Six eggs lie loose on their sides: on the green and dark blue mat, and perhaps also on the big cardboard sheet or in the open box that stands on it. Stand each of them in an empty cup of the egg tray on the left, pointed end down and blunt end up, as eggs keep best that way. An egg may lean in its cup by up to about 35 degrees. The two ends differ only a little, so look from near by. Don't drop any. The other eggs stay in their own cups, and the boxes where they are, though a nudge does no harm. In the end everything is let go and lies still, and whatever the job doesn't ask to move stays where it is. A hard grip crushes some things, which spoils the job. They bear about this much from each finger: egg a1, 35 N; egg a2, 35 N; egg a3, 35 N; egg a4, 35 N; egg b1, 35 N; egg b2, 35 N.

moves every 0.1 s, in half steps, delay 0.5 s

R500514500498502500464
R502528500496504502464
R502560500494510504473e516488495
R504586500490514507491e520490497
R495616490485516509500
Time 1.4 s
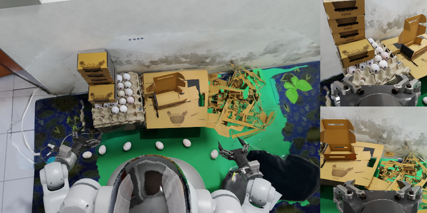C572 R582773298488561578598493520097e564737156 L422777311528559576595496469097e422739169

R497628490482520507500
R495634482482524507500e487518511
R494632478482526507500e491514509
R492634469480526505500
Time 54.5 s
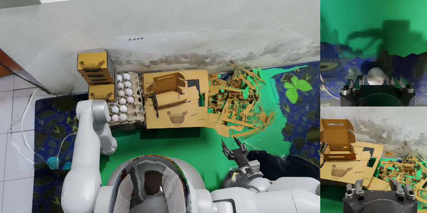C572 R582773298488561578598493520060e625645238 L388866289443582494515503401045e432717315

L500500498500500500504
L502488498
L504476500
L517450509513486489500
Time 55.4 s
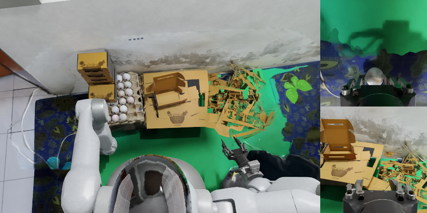C572 R582773298488561578598493520060e625645238 L389863289444583495516505401040e430712316

L571390545544458469500
L572388549544458471500
L570390553544458471500e402444423
L567390559544460469500e404464417
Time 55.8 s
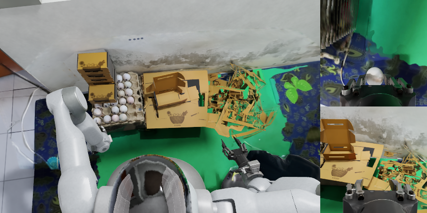C572 R582773298488561578598493520060e625645238 L398845298461592508544526414040e412690316

L559398572546460467500
L552402586548460466500
L536428606547458462500
L525452622547458456500e446546444
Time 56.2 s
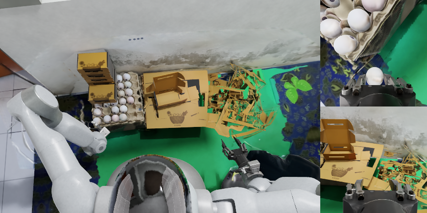C572 R582773298488561578598493520060e625645238 L411824309474592529574538444040e394673305

L510498606539464459500e463568467
L504534582531470462500
L501542546520482474500
L498530526513490485500
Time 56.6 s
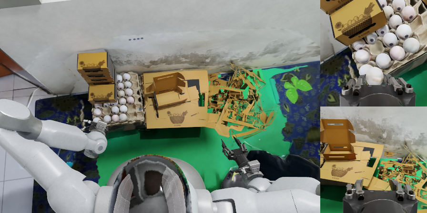C572 R582773298488561578598493520060e625645238 L422804326483583553593531482040e378670291

L505514512505496492500e491528491
L502504506e491516487
L500496506
L500496504
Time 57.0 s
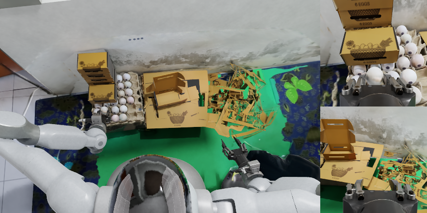C572 R582773298488561578598493520060e625645238 L425805345490571570599504510040e372680286

L500498504
L502498504
L502498504
hold
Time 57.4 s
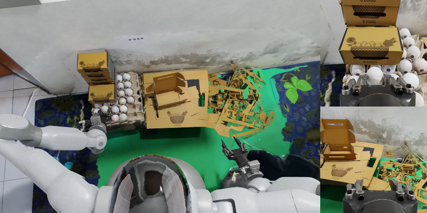C572 R582773298488561578598493520060e625645238 L426808347492569572599498514040e371686285

hold
L502506500
L502516500
L500530500
L500538500e500538498
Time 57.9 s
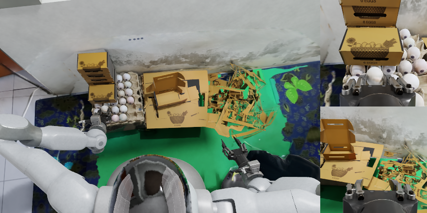C572 R582773298488561578598493520060e625645238 L425808347491569572599498514040e371686285

L500536500e495542490
L496530498
L496518500
L500510500
L502504502500502500514e491516485
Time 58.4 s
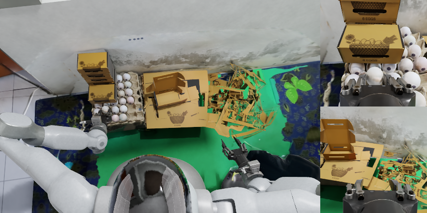C572 R582773298488561578598493520060e625645238 L426811348492568572599498513040e373688287

L502504500500502500508e489518481
L496502498
hold
hold
